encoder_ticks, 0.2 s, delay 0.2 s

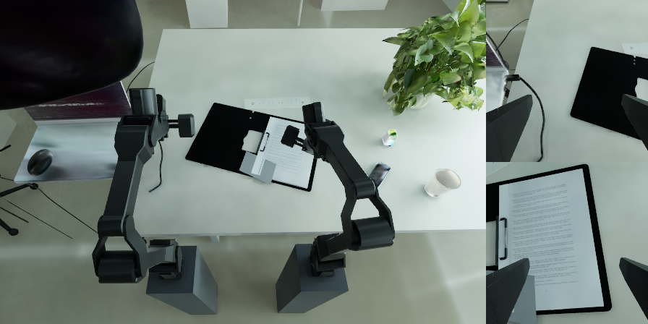R joints 7 81 62 -41 9 30, 349 -216 142, 52 -10 -85, -40 -90 -14, 86. L joints 0 69 73 -43 -1 0, 353 230 276, 77 1 -64, 0 -100 -1, 86. Camera -191 2 876, 55 0 -83, -1 -100 -1
2123,2967,2752,1586,2150,2394,86,2045,2836,2876,1557,2037,2050,86

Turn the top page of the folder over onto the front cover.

2170,3042,2669,1608,2212,2610,86,2045,2836,2876,1557,2037,2050,86
